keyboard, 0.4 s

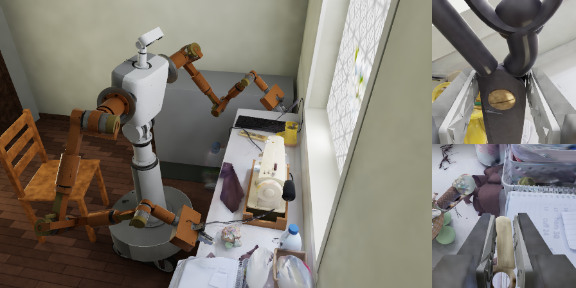R -25 1000 805, 81 58 -9, -11 1 -99, 8. L 398 895 1649, 67 69 -28, -53 17 -83, 24. Camera 1163, 0 56 83, 100 0 0

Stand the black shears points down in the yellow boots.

R> a21 f44 s60 x5 L> d66 r2 w38 k13 q14 l6 x24
